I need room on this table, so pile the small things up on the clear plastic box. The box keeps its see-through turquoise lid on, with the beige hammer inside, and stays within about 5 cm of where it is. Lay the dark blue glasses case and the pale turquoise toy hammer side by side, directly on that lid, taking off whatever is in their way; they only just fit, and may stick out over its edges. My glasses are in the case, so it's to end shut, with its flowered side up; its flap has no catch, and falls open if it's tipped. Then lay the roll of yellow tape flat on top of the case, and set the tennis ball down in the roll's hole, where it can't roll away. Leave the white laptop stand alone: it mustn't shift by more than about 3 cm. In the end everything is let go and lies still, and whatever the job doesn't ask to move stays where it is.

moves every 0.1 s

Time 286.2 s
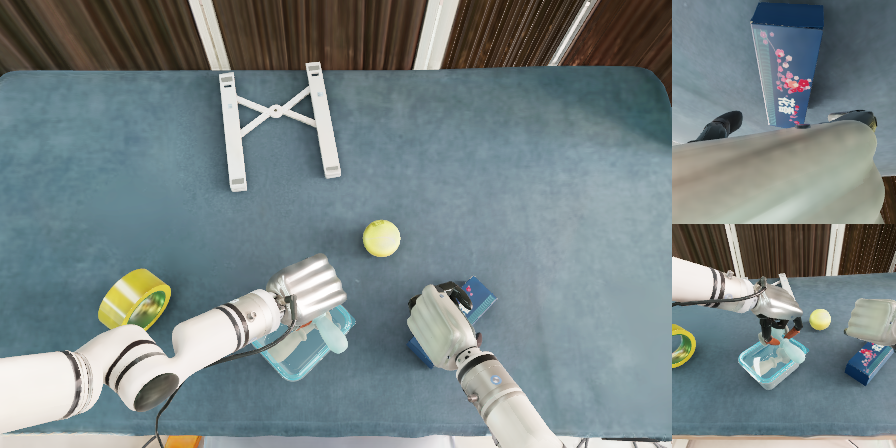C566 R550697299544585528431512571084e592605248 L495698300499600500578501562024e425597256

L500500500500500500520
L500500500500500500506
hold
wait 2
R503504499 L500495500
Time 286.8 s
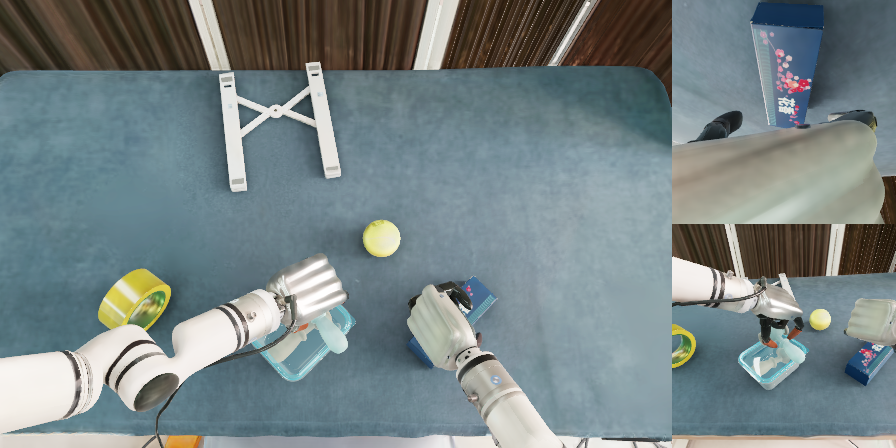C566 R551698299544585528431512571084e592605248 L495698300499600500578501562034e425596256

R506507499 L500491500
R506515499 L500481501
R503520500 L499475500
R500519498 L489473503502496501500
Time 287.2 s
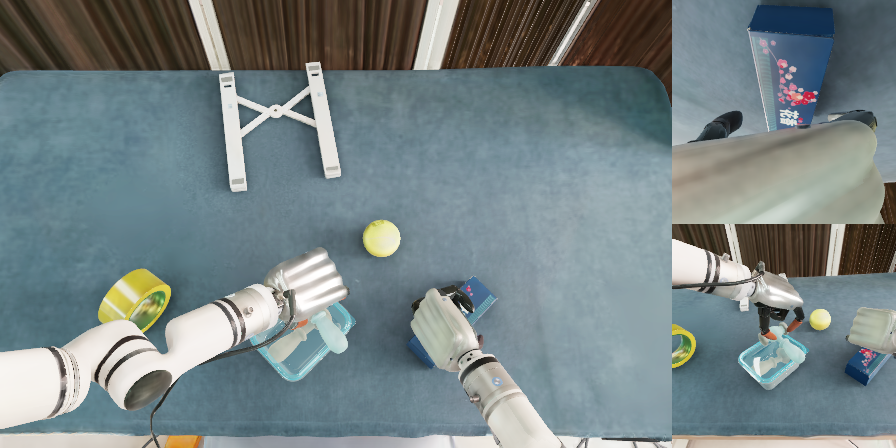C566 R553704299544585528431512571084e592609247 L495690300499600500578501563034e425589256

R499514499 L478474505504492501500
R500509500 L481481505503493501500
R500506499 L478487507503492501507
R500506499 L471490507504490502507
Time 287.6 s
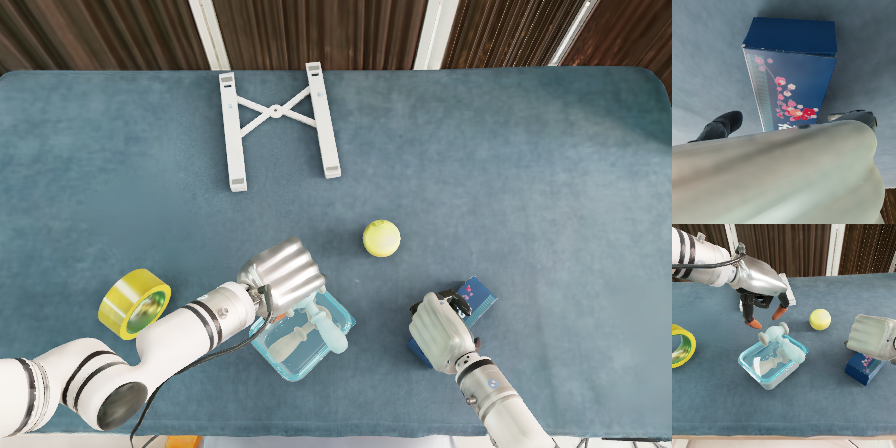C566 R552707299544585528431512571084e591612246 L487684301497600504572499570036e425581254

R500507500 L465490508504488503505
R500504500 L480492505503492501500
R499502499 L479495505503492501500
R500502499 L471496506503490503500
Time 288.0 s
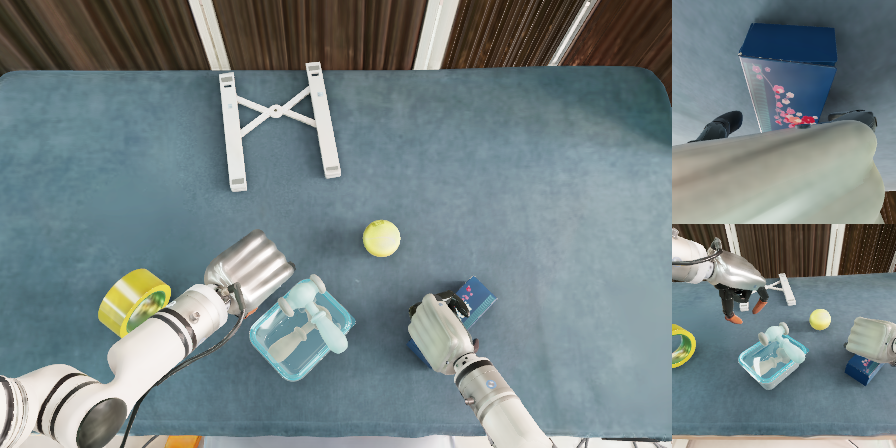C566 R552709299544585528431512571084e591614246 L474682304492599509560498580037e424577253

R500503500 L465495508504488504500
R500502500500501500460 L466495508504488503500
R500501500500501500460 L465498507504488503500
R501500500500501500460 L465499508504488504500
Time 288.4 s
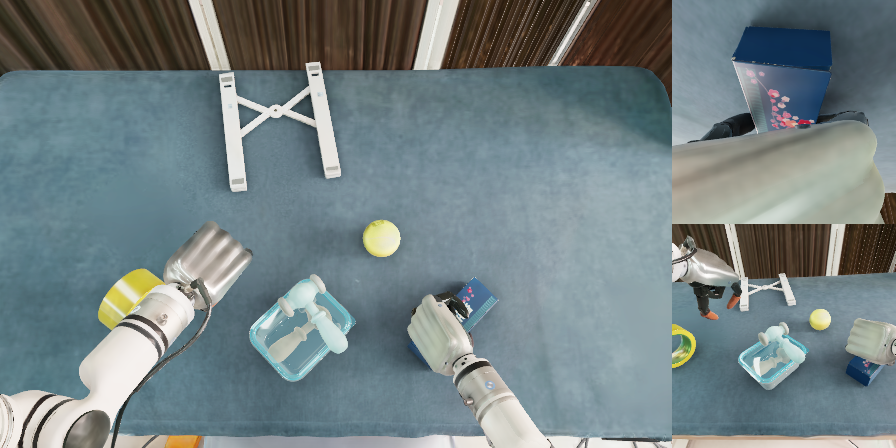C566 R552710299544585528431512571055e590615246 L462680307486598513548496588037e424576253

R501499500500500500460 L467501507503488504500
R501499501500500500460 L471503504502489503500
R501499501500500500460 L476503503502491503500
L486503501501495502500
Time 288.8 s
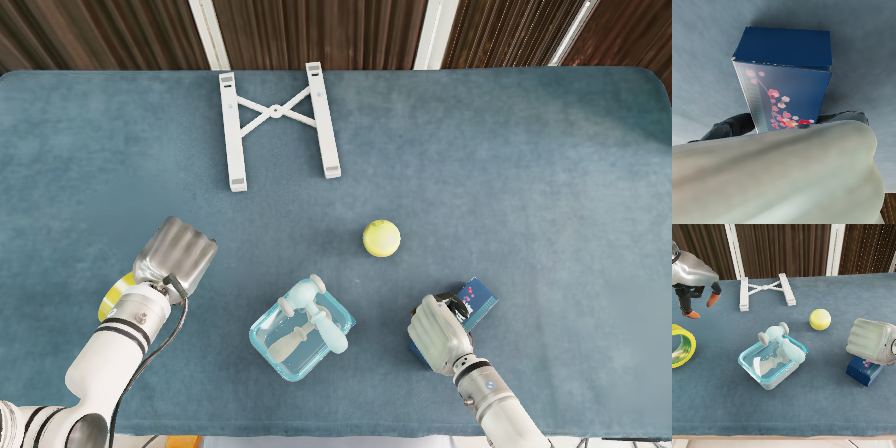C566 R552710299544585528431513571055e590615246 L449681309478597514533494594037e425577253

L490503501501496501500
L488504502501496501500
L487504502501496502500
L490503502500496502500
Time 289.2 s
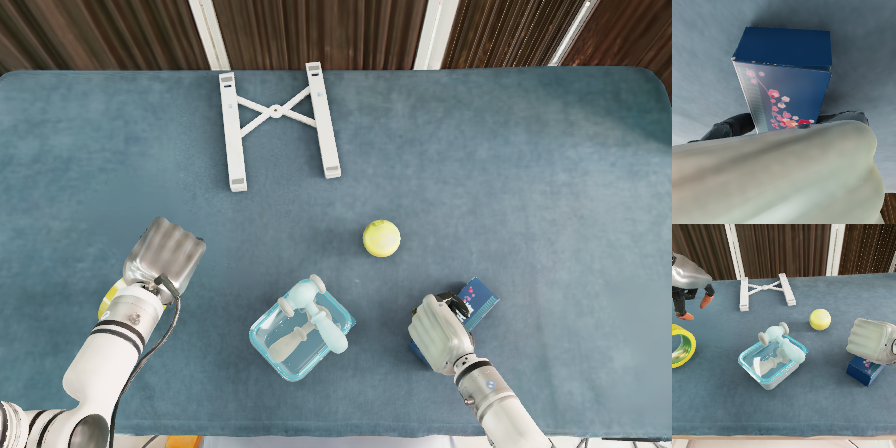C566 R553710299544585528431513571055e591614246 L444682310475596514528493596037e425579254

L493503501500497501500
L495503501
L495505500500498501500
L495506501
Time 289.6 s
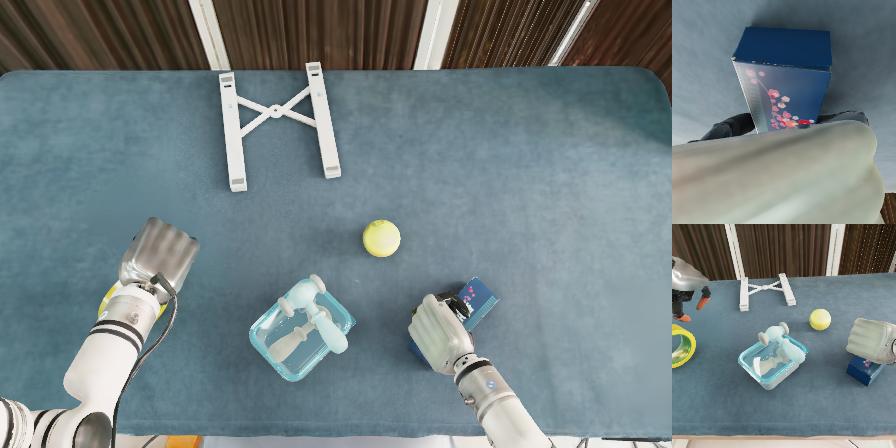C566 R553710299544585528431513572055e591614246 L442684310474595514526493596037e425580254

L496506501500499500500
L498503500
hold
hold
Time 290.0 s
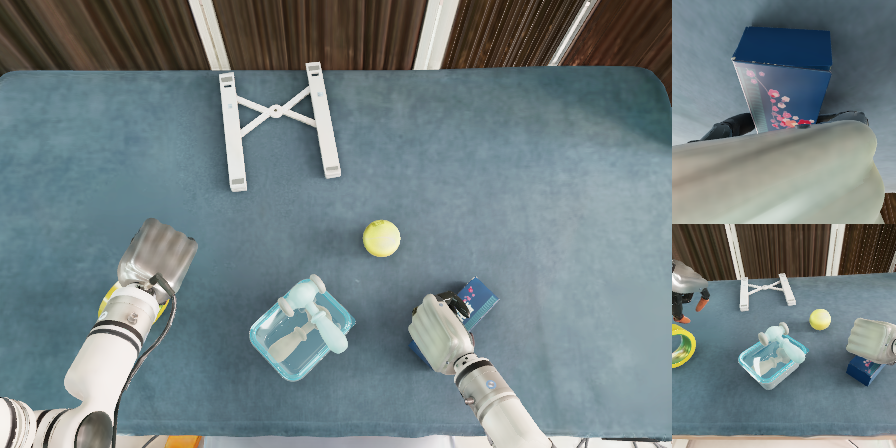C566 R553710299544585528431513572055e591614246 L441685311473595514525493597037e425582255

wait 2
R499497500
R499493500
R498485500501499499490
R498479501501498499490
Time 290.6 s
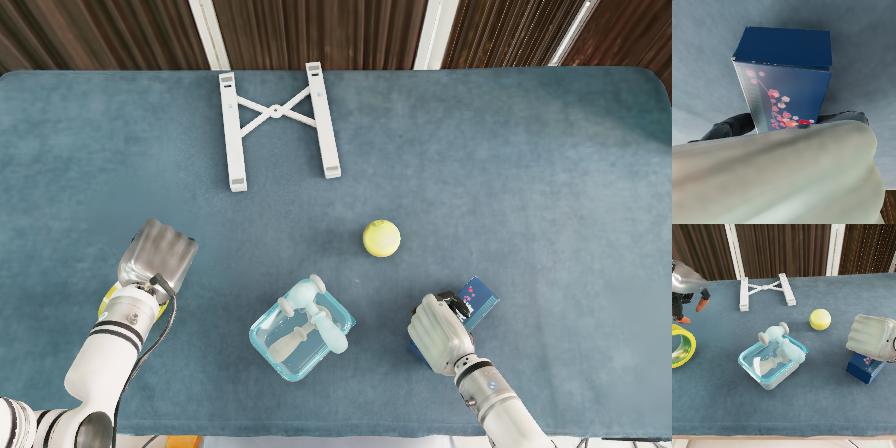C566 R551706298543586528431512571055e591611247 L441685311473595513525493597037e425582255

R490474500501493499490
R483471500501488499490
R475471497501484499490
R473473496500483499490
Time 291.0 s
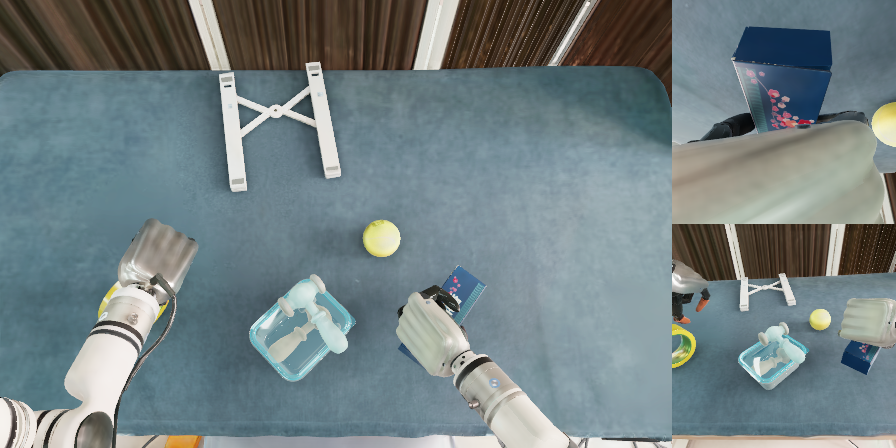C566 R543694297538585535420512558055e592600249 L441685311473595513525493597037e425582255

R470476495500481499490
R469477496500480499490
R469481495500480499490
R469482496501481499490
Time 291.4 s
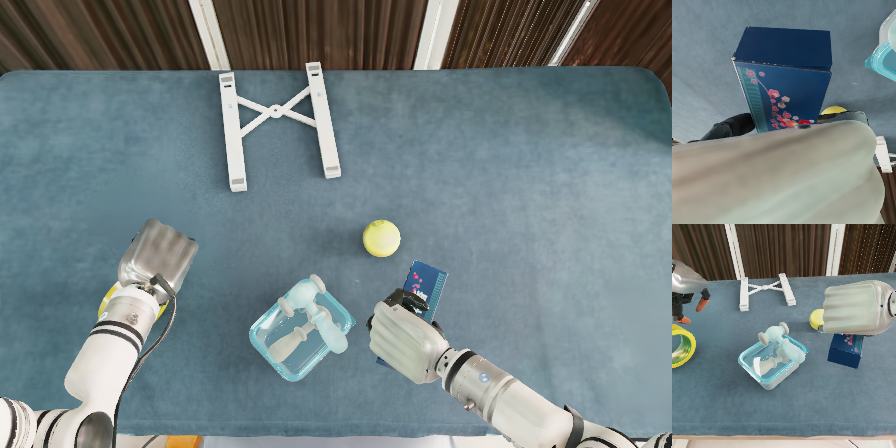C566 R530685294527586544407512534055e590589250 L441685311474595513525493597037e425582255

R481489498501488499490
R480489499501487499490
R474488496500483499490
R481489499502487499490
